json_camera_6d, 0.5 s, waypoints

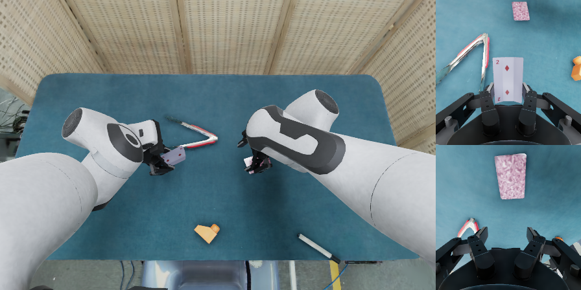R 85 38 800, -46 40 79, 25 91 -32, 72. L -158 46 798, 44 28 85, 24 88 -42, 49. Camera 856, 2 -37 -93
{"right": {"position": [0.085, 0.038, 0.800], "rotation": [0.852, -0.054, 0.521, 0.253, 0.914, -0.319], "gripper": 0.072}, "left": {"position": [-0.158, 0.046, 0.798], "rotation": [0.863, -0.392, -0.318, 0.244, 0.875, -0.417], "gripper": 0.049}}

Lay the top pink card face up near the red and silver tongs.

{"right": {"position": [0.124, 0.047, 0.835], "rotation": [0.943, -0.282, 0.173, 0.327, 0.880, -0.346], "gripper": 0.072}, "left": {"position": [-0.187, 0.055, 0.811], "rotation": [0.946, -0.317, 0.074, 0.322, 0.876, -0.360], "gripper": 0.049}}
